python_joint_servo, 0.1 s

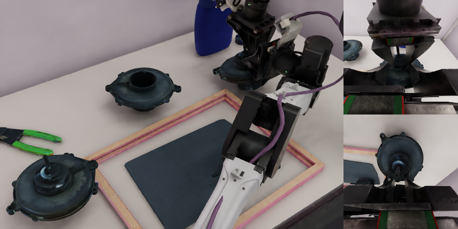R joints 10 131 131 -84 0 -1, 424 -227 129, 11 2 -99, 18 -98 0, 31. L joints -66 162 137 26 -67 0, 422 -223 117, 100 5 -1, 5 -100 0, 59. Camera -191 418 705, 62 -39 -68, -53 -85 0
right.servo_j([0.175, 2.295, 2.285, -1.459, -0.003, -0.010])
right.gripper.move(0.031)
left.servo_j([-1.144, 2.831, 2.388, 0.449, -1.176, -0.006])
left.gripper.move(0.059)

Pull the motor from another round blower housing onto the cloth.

right.servo_j([0.178, 2.284, 2.281, -1.460, 0.005, -0.009])
left.servo_j([-1.146, 2.853, 2.362, 0.405, -1.166, -0.014])
left.gripper.move(0.058)
